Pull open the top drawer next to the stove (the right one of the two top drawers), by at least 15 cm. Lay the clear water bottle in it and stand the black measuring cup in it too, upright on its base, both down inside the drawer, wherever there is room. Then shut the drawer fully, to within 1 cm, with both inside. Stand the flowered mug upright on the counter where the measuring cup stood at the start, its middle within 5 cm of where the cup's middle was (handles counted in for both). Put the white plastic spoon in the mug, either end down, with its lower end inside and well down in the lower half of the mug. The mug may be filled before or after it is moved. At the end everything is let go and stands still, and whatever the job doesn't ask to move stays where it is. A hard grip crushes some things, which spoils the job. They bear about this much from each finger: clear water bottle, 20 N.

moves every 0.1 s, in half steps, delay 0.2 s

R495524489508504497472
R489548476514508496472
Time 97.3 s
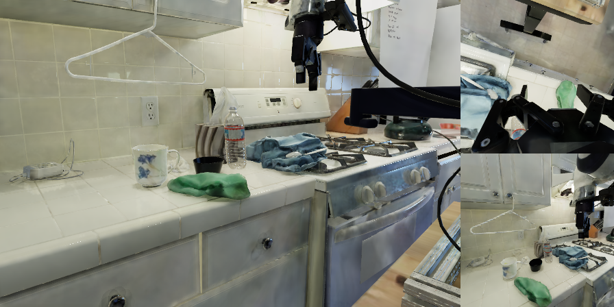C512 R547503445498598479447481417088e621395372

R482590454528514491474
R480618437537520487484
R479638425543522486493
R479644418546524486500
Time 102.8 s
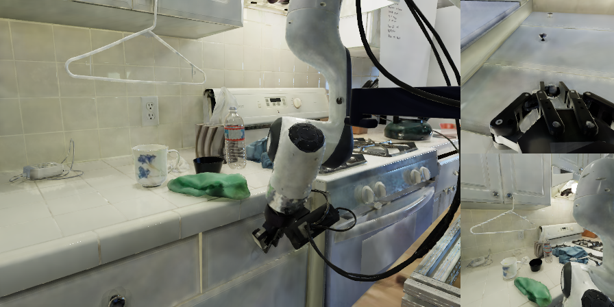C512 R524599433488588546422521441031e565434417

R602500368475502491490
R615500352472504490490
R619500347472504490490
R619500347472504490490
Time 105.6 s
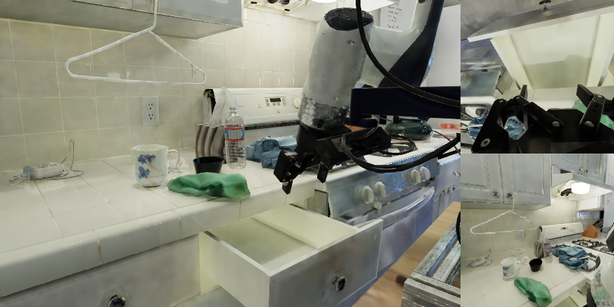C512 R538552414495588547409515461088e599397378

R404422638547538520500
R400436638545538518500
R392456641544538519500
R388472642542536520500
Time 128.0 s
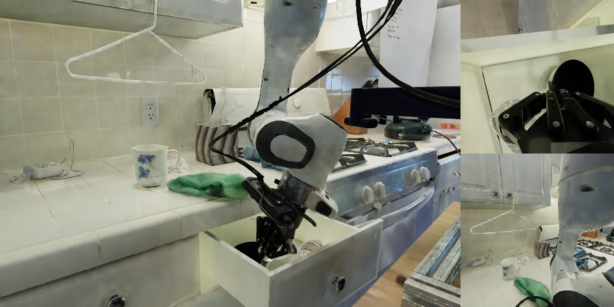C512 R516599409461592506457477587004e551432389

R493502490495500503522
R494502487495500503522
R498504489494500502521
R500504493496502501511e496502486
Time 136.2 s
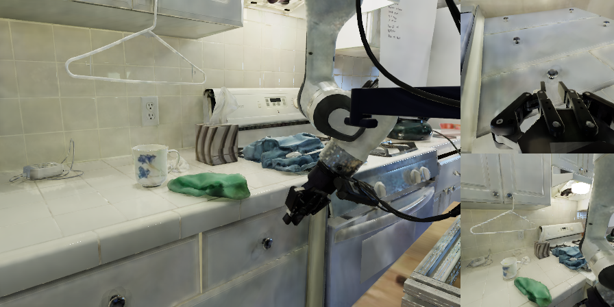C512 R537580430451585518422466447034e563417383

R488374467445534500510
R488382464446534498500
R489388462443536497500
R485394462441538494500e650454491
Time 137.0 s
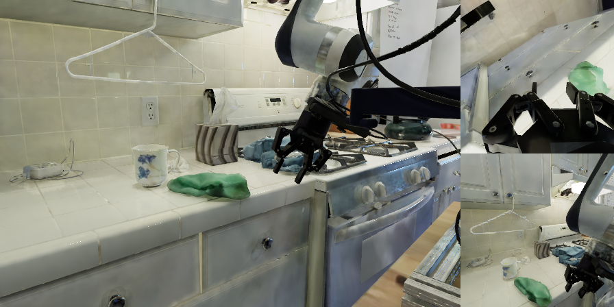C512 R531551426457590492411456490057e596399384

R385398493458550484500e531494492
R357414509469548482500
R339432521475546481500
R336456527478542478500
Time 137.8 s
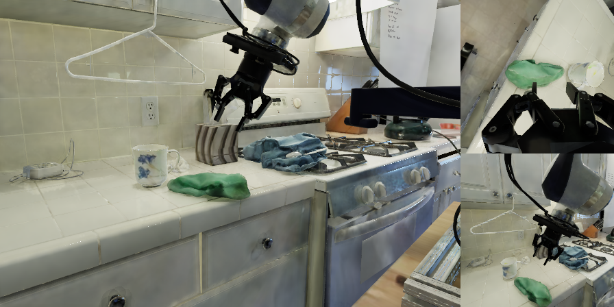C512 R495522432456589489415463538057e599398383

R346542542486534471500
R372552535487528473500
R397558530491522475500
R435556522492516477500
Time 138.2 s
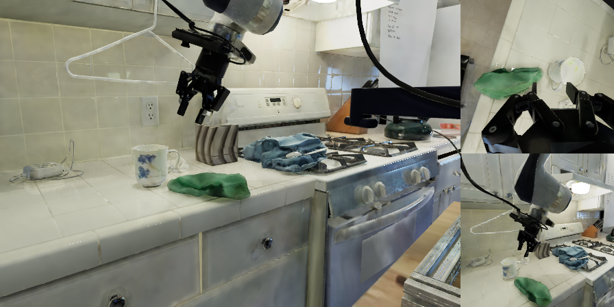C512 R472520439460591492421471554057e582404385

R461548514494512480500
R483538504493506483500
R499530496493504483500
R508526490494502484500
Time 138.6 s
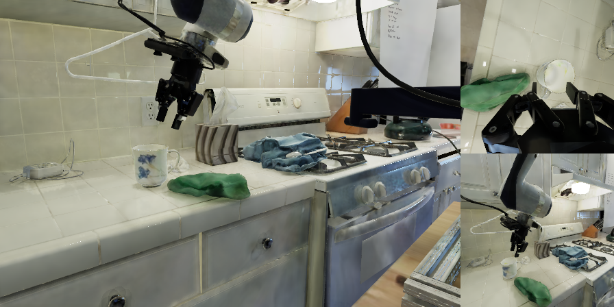C512 R460523443463593493425474561057e570411386

R512526489494502484500
R516528487494500484500
R516530487494500484500
R511526488496500486500
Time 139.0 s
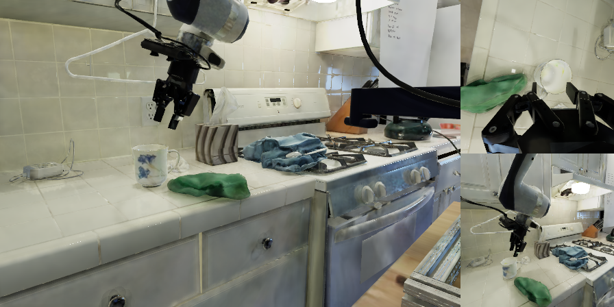C512 R459523444464593493425475562057e568413386

R506520491496502491500
R503510493
R501504497
hold
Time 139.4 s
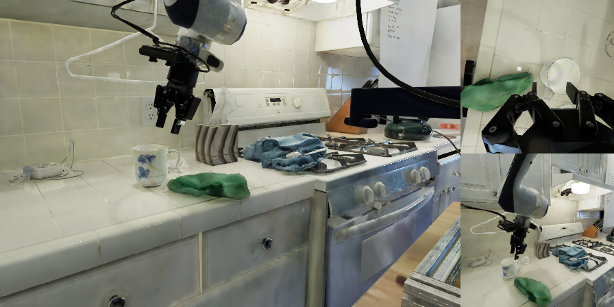C512 R460527442470595492424481563057e567414386

R503496501
R503496501
R502496499
R502496499
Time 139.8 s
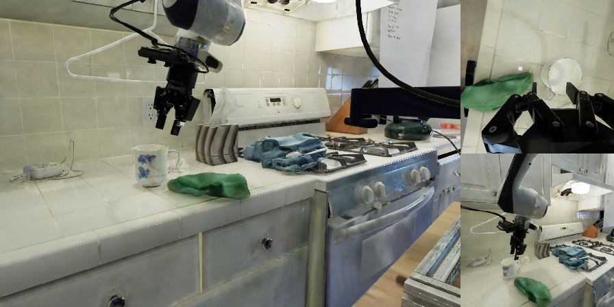C512 R460527442470595491424482563057e566414386

R501496497
R503498498
R503498498
R503498498
R503498498
R503498498
R503498498
R503498498
R503498498
R503498498
R494516499
R484534501
R476560499
R466584499
R462588501
R460586505
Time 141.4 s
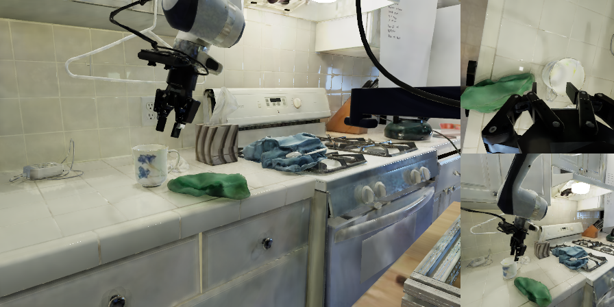C512 R460530441471595491424483563057e565415386

R462566508503498505500
R466548510503498505500
R469528511503498505500
R473516513504498507500
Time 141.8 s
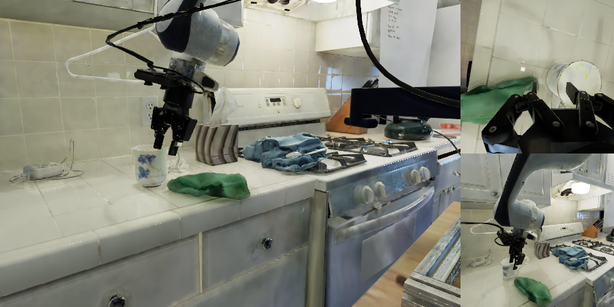C512 R459540440472596490424484563057e560420387

R474512512503500508460
R478512510502500506460
R479514509502500506460
R479514509503498505460
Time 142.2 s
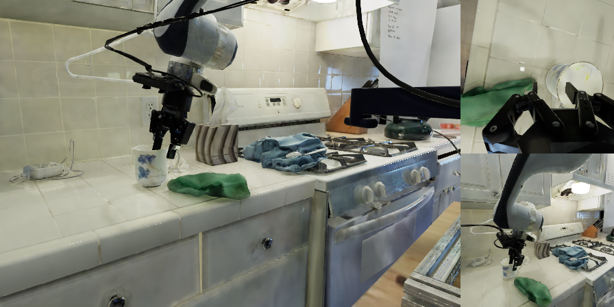C512 R458542440472596490424484563050e559421387

R481514508503498505465
R487512506502500503474
R491506504501500502483
R498502501500500500493
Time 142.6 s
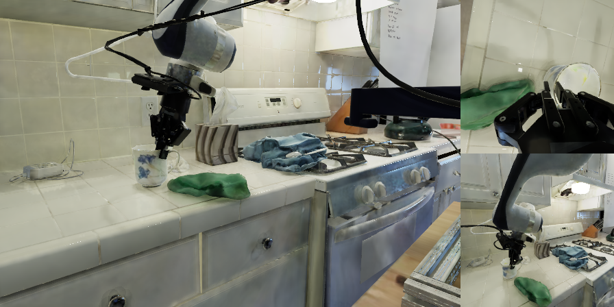C512 R456543441470595491424482562013e558422388

R501482497499500498494
R502462496499500498494
R503432498499500498494
R505404497
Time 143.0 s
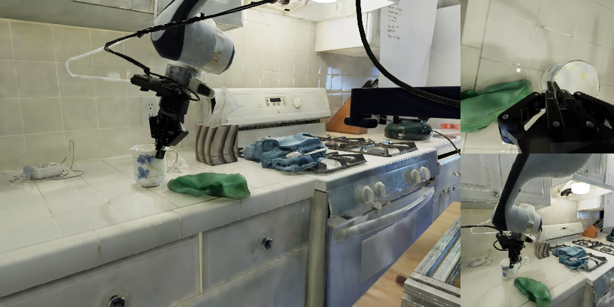C512 R454543442469595492424481562006e558423388

R509396496
R516400494
R521420491
R522440490498502494494
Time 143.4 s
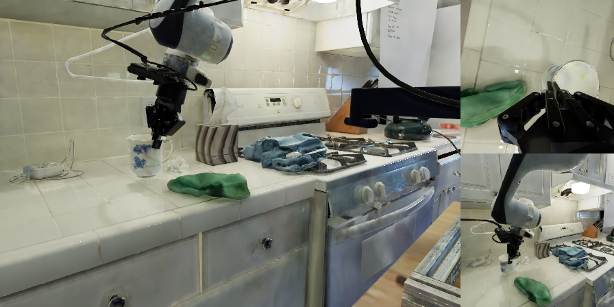C512 R452535442468594491424480561006e559421388

R523460492498504494494
R523472492500504493494
R522476493500504493494
R522476493500504493494
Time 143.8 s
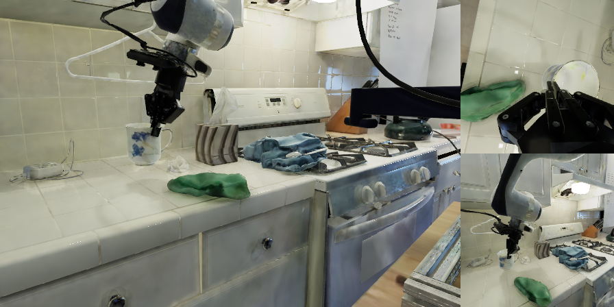C512 R452529442467594491424479561006e562419387

R522476493501504494494
R523476494501504494494
R520478494
R517482493
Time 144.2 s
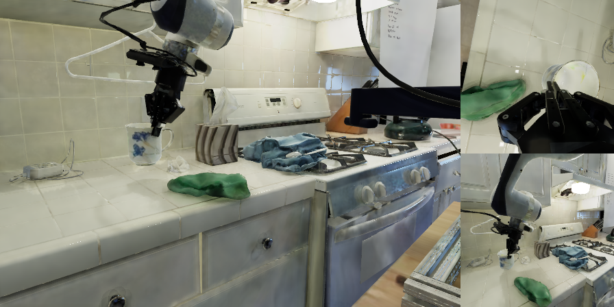C512 R453528442469595492424480561006e562418387

R514490493
R509498496
R503502498
R500504500
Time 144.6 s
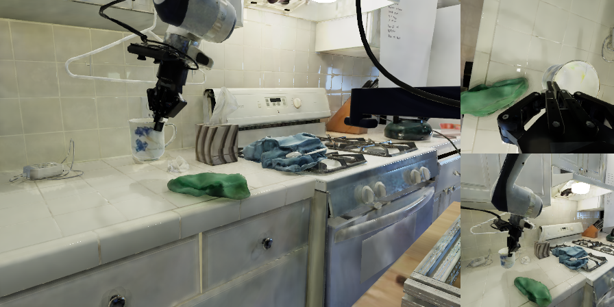C512 R455525441470595492424481562006e564416386

R497504502
R495502503
R495502503
R495502503
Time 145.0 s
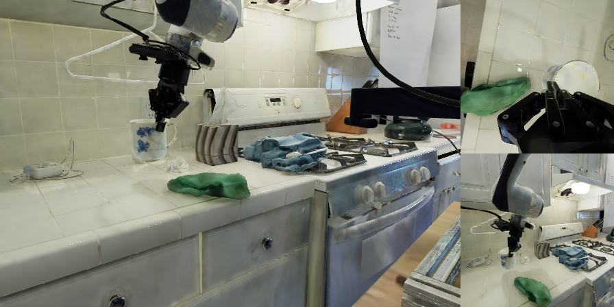C512 R456526441470595491424482562006e565416386

R516500521
R537498538500502500494
R577494569500506500494
R610488590499506503494
R633482603499506503494
R643478604498506504494
R638492593499506506494
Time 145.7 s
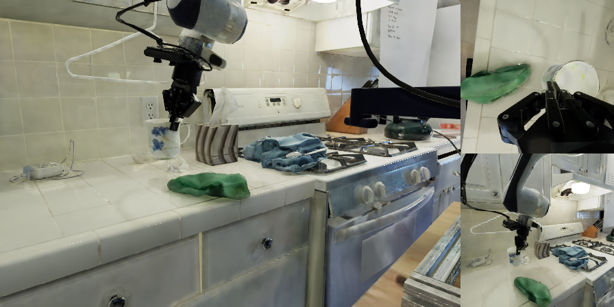C512 R465526451471596493427483566006e567414388

R628510581499506506494
R593544553497502507494
R562574536497500507494
R528586517499498506494
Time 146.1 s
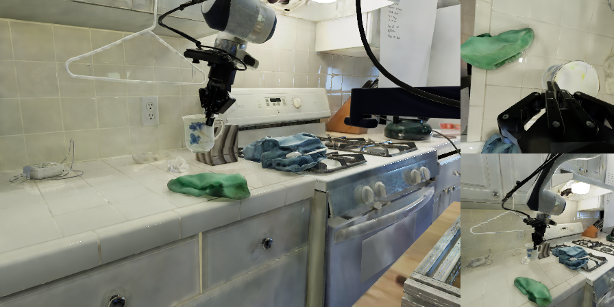C512 R486526468472596495430483569006e574410392

R504592509
R489576505
R484558508503498505494
R485534510503498505494
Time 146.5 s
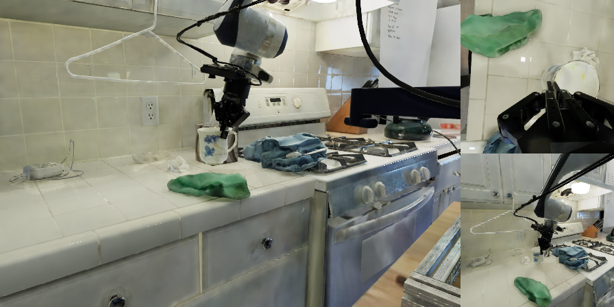C512 R494536470471595493430484570006e574411395

R487516513502498506494
R488506515502498506494
R487502516502498506494
R486502514502498506494
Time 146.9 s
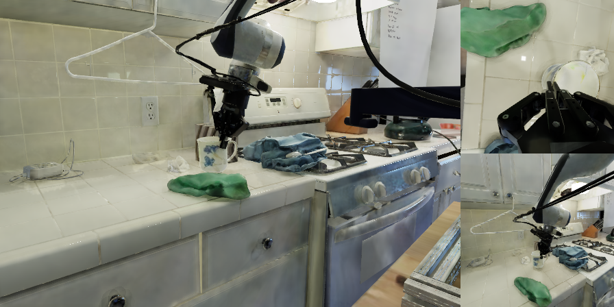C512 R494542469472596494430484570006e571414395

R484502513502498506494
R487504513502500506526
R492506510502500503526
R494508506501500502526
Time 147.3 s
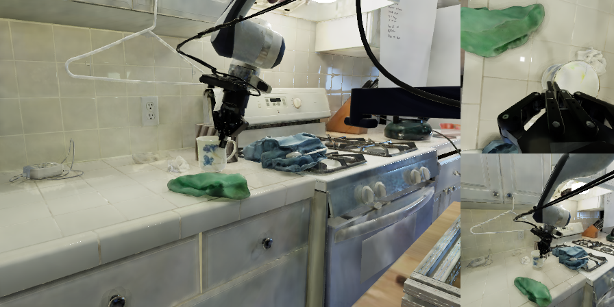C512 R493541470470595494430483569006e571414396

R498510501500500500516
R502484499499500498508
R503456498
R514410500
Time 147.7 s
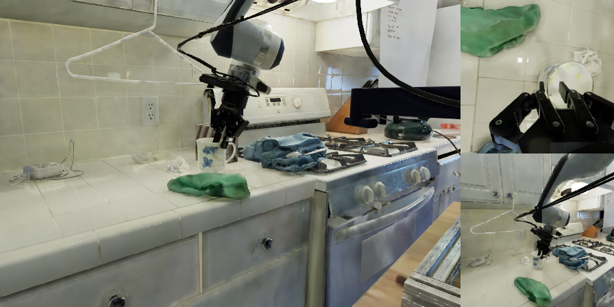C512 R492541471468595494430481569033e571414396

R529372500496502498500
R580384505489512502500
R625412508481522508500
R668456511478528510500
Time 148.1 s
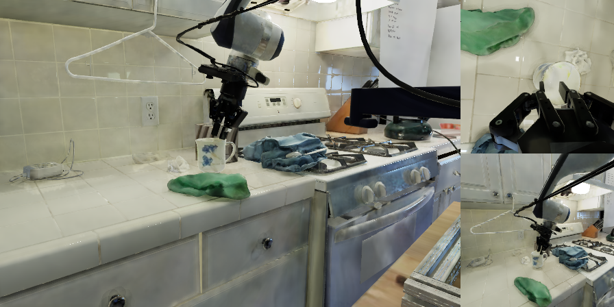C512 R491532474467594496430479568033e574412396

R687486508473530510500
R687498503473528513500
R678498500472526516500
R669494498473526518500
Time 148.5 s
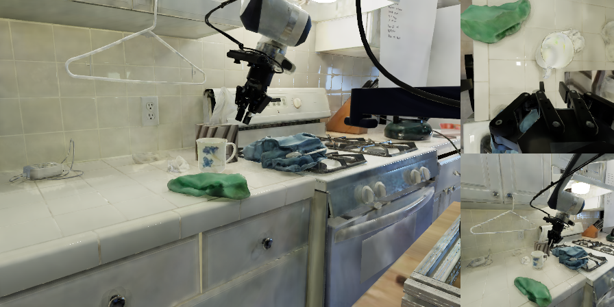C512 R512525482462592495442481579033e586406396

R663492500474526519500
R660496499474526519500
R657502501476526521500
R653514502476526521500
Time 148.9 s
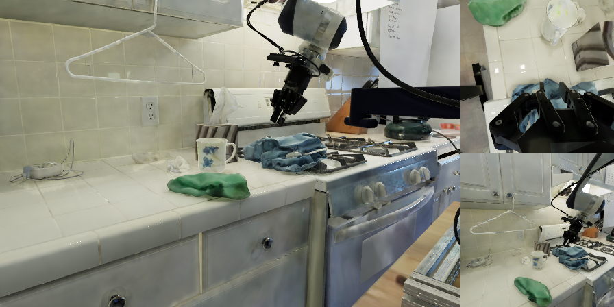C512 R538526488455589491455486588033e595403399

R649524504476528521500
R641538507474526519500
R634550510475524517500
R608550507479520512500e499530560
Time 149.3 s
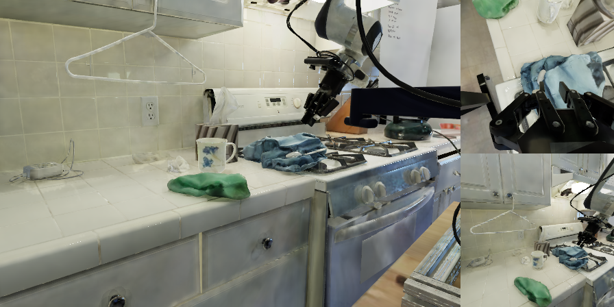C512 R562528493445583491470490595033e600403402

R583544510482516509500e499530556
R548530504486510507500
R524518501487504506500
R506510494491502504500
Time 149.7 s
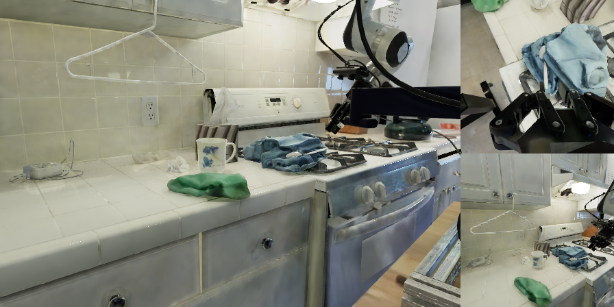C512 R580534496438578492482496598033e601407410

R497504492492500503500
R494500487492500503500
R496498486492500503500
R497498485492500503500
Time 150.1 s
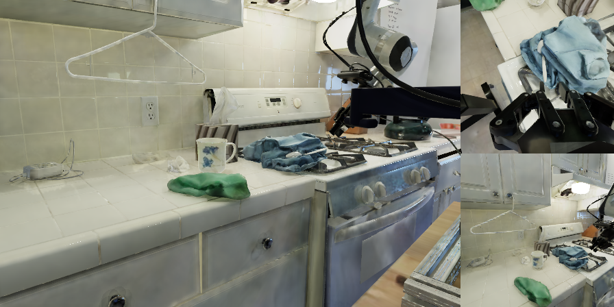C512 R582536497437578491483498599033e601409413

R498498487492500503500
R499498488494500502500
R502498492
R503498493
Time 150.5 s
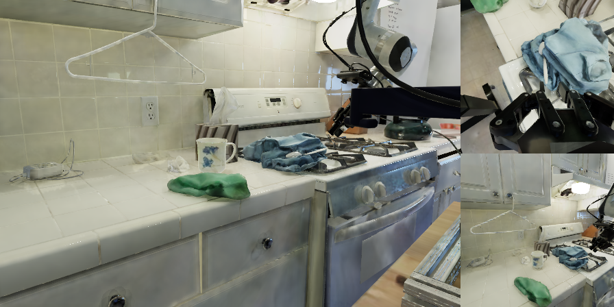C512 R581536496436576490482499598033e601409413

R502500496
R503500498
R503500498
R503500498
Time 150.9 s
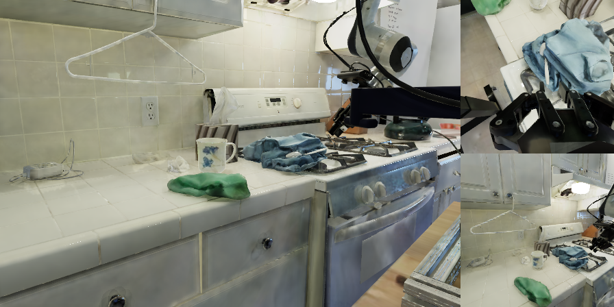C512 R581536495436576489483500599033e601409413

R503500498
hold
hold
hold
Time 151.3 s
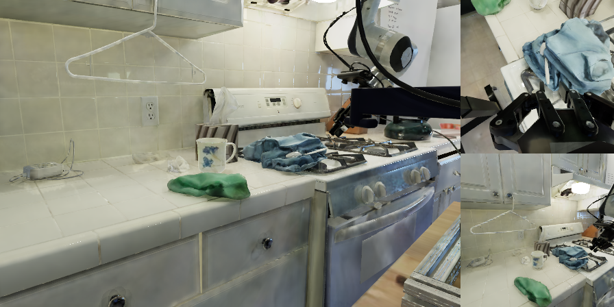C512 R582536495436576489483500599033e601409413

hold
hold
R484514498500500500495
R473530496500502500495
R458550494
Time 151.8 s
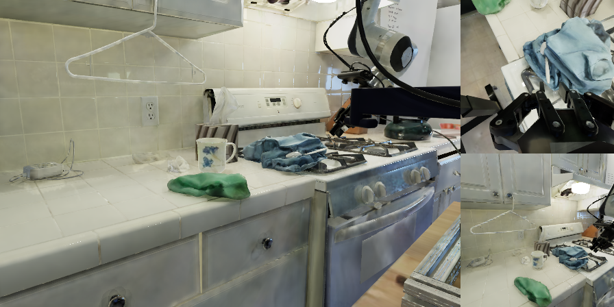C512 R582536495437576489483500598032e601409414

R446564495
R447570497
R453568498
R468554502506502498500
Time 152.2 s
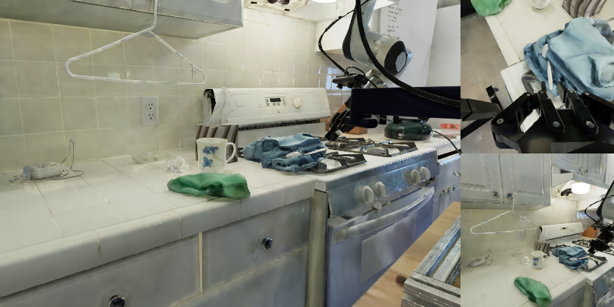C512 R576541494436576487483503598028e598411415

R478540507507502500500
R488524511510502501500
R494514513510502501500
R496508512510502501500
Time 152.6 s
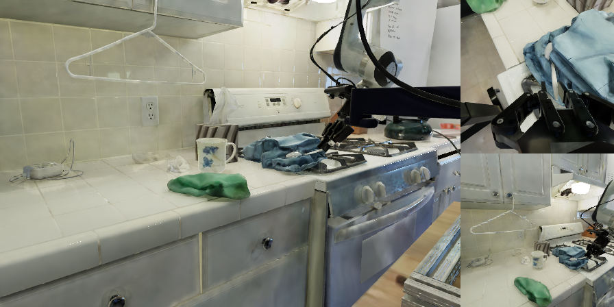C512 R571548492437576485483505598028e594414418

R496508512508502502500
R495508511508502502500
R495508511508502502500
R497508507507500500473
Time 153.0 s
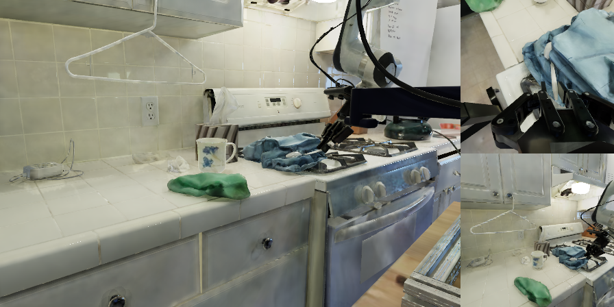C512 R571548492437576486483504598028e594414418

R498508501504500499473
R502506499503500501475
R502502496500502500485
R516484492498502501492
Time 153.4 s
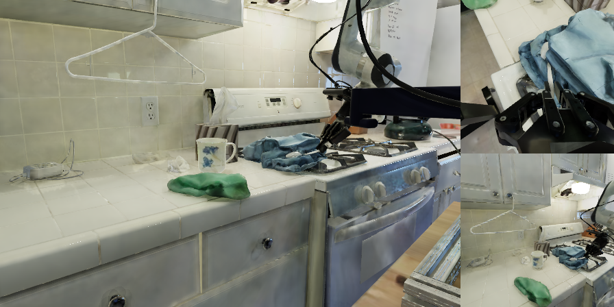C512 R570549494437577489483500599012e594414418

R531464489498500501492
R536432488500500500492
R538402485
R527388482
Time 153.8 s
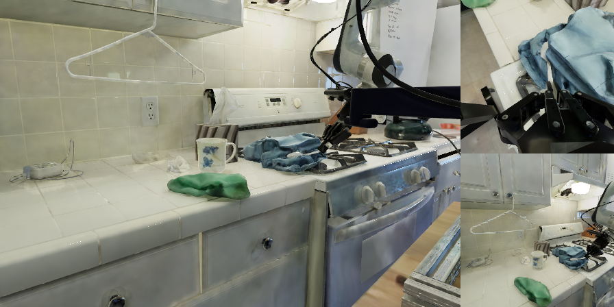C512 R572549494437577490484500599008e595414418

R513388480
R503410476493500504492
R498432472492500503492
R498458472491500501492
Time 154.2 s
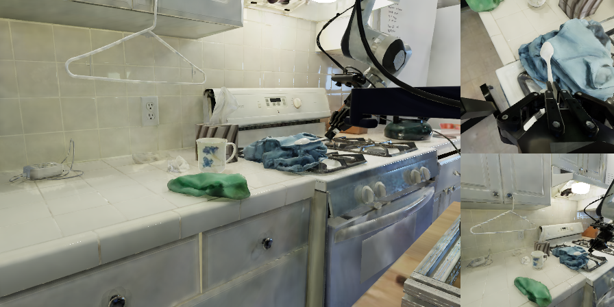C512 R577537496437578492484497599008e600408412

R497476473490500499492
R498484475490500499492
R499486477492498498492
R500486478492498498492
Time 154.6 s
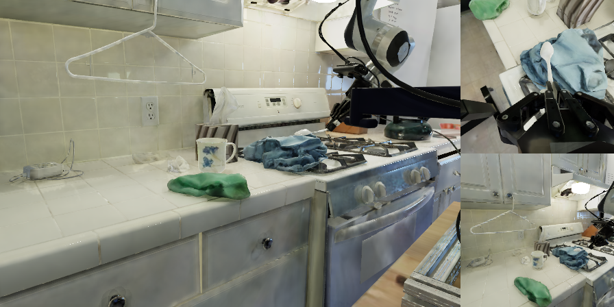C512 R577532495436577492484497599008e603406409

R499484481492500498492
R499484484493500500492
R498486489
R500492493
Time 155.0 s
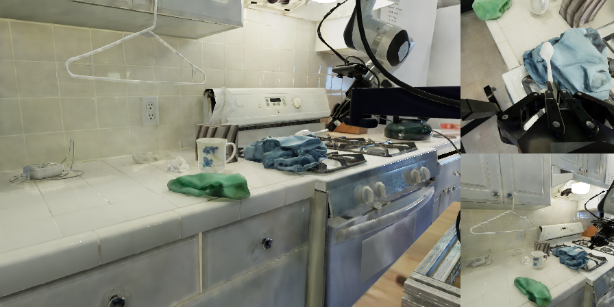C512 R577532493437577490483499599008e603405408

R501496497
hold
hold
hold
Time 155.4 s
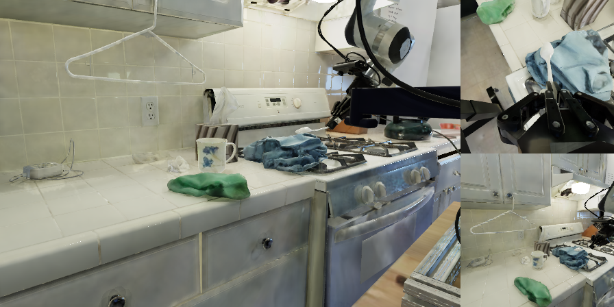C512 R577530492437577489484501599008e604405407

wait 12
R479490494506496491492
R458478487512492485492
R420454474522488471492
R390432460528484462492
R366412447533482459492
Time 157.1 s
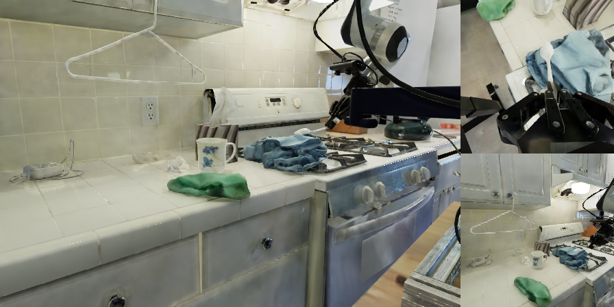C512 R575530492441580489480500598008e604404404

R356402439537480461492
R363402438538480463492
R372408441538480463492
R380422453537480461492
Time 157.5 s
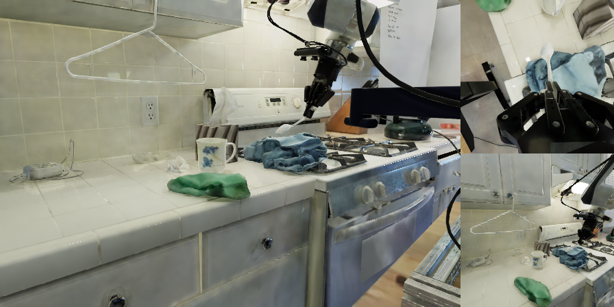C512 R555520487464593496468492594008e608399393

R381434461537480461492
R367448478537480458492
R352458490536480457492
R342474504534480453492
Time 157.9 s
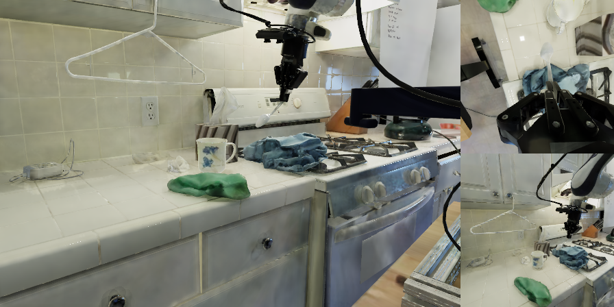C512 R536508479485598511454483587008e611397386

R333488520533480452492
R344514529529482454492
R353532532528484455492
R389566528518488469492
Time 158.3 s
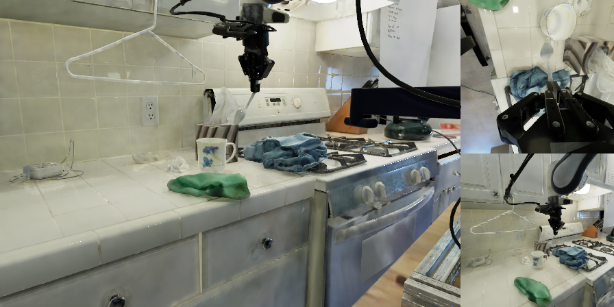C512 R515502476505596528440480578008e599399387

R417592524511494481492
R446608517505498489492
R463614513
R467608508
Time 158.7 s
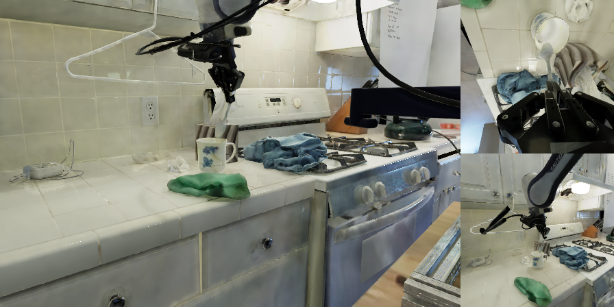C512 R500511478517591538433483573008e581406392

R467602505
R472576504
R474552505
R477526506
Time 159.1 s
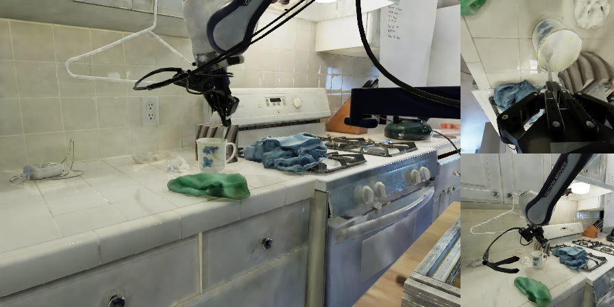C512 R498528478520590538434484573008e573412395

R480508506
R482502505502496503522
R483500504499496503522
R487502502501496502522
